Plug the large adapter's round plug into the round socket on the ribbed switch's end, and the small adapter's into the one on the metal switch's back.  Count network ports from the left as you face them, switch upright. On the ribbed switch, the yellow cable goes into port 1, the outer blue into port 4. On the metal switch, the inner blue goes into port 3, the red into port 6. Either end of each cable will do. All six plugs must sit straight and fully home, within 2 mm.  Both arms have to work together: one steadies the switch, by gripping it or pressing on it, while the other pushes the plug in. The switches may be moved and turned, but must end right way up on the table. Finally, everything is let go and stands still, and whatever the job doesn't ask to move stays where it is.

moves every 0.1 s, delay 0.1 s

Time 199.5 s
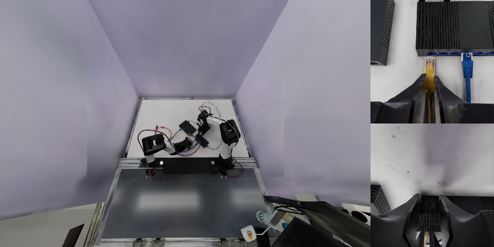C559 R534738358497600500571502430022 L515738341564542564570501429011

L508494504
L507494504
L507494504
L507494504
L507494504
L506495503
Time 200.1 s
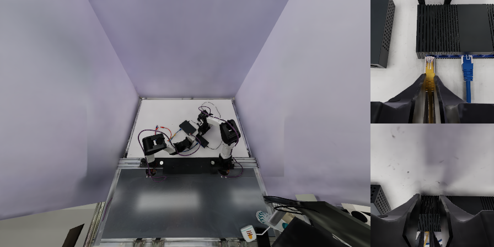C559 R534739358497600500571502430022 L516737342565541564570501429011

L505497502
R499500499 L504497501
R498500498 L503497501
R498499498 L501498500
R498499498
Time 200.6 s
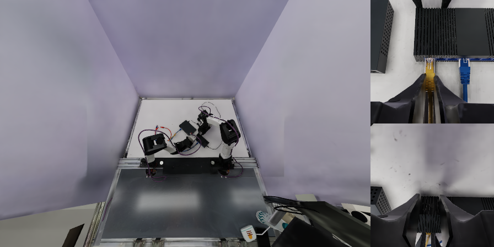C559 R535739359498600501571503430022 L517737343565541564570501429011

R499499498
hold
hold
hold
hold
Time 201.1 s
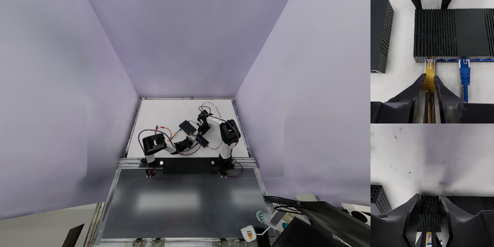C559 R534739358497600501571503430022 L517737343565541564570501429011

L501499501
L502499502
L503499504
L504499505
L506499507
L508499508
L508499509
L508498510
R497499498 L508498510
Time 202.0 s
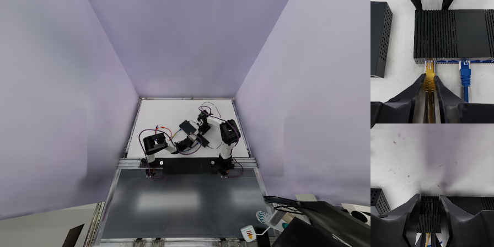C559 R535739359498600502571502429022 L519737344565541564570500428011

R496499497 L508498510
R495499496 L508498510
R494499496498499502500 L507499510
R495499496 L506498507
R495499496 L506498507
